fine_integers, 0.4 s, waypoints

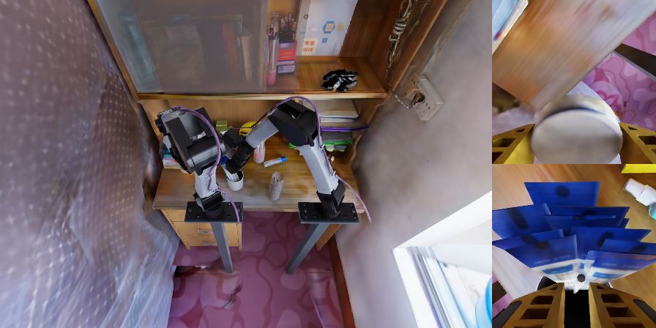R 247 158 116, 15 34 -93, 80 -59 -9, 14. L 169 327 241, -2 0 -100, -72 -69 1, 57. Camera -364 90 965, 60 0 -80, 1 -100 0
24726,15798,11640,-25690,-12766,-4223,1417,16873,32726,24121,28812,-12295,-254,5653

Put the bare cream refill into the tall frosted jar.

24589,15930,11596,-25519,-12671,-4023,1334,16862,32730,24119,28814,-12280,-245,4909
